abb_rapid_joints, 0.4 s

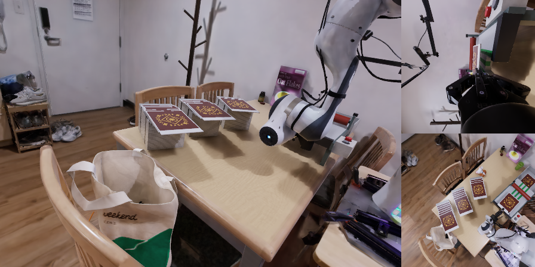R joints 9 30 7 -138 -75 85 79, 388 -159 163, -1 -100 -2, -2 2 -100, 4. Camera 152 821 439, 58 -70 -42, -71 -68 15
MoveAbsJ [8.8,30.0,7.3,-137.8,-74.8,84.7,78.8], vmax, fine, tool0;
g_MoveTo 3.7;

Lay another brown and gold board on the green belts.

MoveAbsJ [7.3,34.6,5.1,-135.8,-76.2,85.3,82.2], vmax, fine, tool0;
g_MoveTo 0.0;
